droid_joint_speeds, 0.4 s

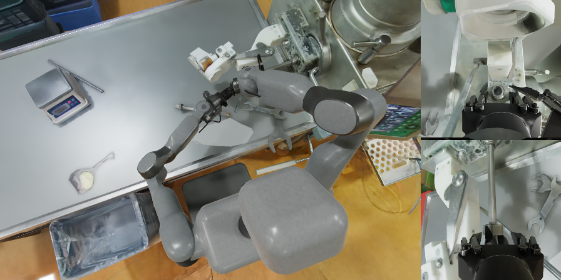R joints 87 77 -137 103 -105 35 20, 578 -273 278, 48 -31 -82, -86 0 -50, 66. L joints 2 -78 47 -68 -145 14 5, 594 -281 263, 38 -93 0, 0 0 100, 46. Camera 115 85 1212, 24 -8 -97, -33 -94 0

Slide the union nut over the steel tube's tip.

[-0.04, 0.03, -0.05, -0.03, 0.04, -0.05, -0.05, 0.26, 0.00, 0.00, 0.00, 0.00, 0.00, 0.00, 0.00, 1.00]
